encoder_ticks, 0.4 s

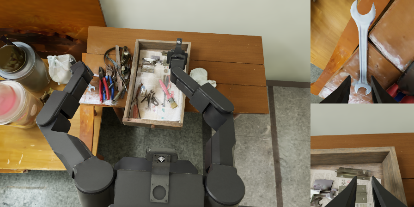R joints -61 7 73 -56 -66 -48 29, 689 -71 116, 80 -4 -60, -5 -100 0, 23. L joints 55 -42 -63 61 81 55 -67, 523 414 38, 7 7 -100, 65 -76 -1, 31. Camera 17 23 1231, 32 1 -95, 6 -100 1
1349,2130,2874,1415,1302,1506,2373,23,2677,1576,1326,2747,2970,2678,1287,31

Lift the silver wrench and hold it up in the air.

1349,2130,2874,1415,1302,1506,2373,24,2651,1604,1346,2691,2982,2645,1320,32
